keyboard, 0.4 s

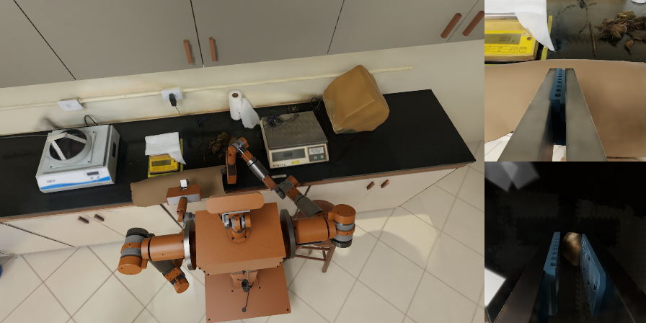R -103 1356 647, -10 99 -1, -10 0 100, 14. L -320 1229 556, -12 57 81, 99 1 14, 0. Camera 1369, -2 88 48, 100 2 0

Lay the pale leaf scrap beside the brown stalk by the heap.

R> d5 r16 w2 x5
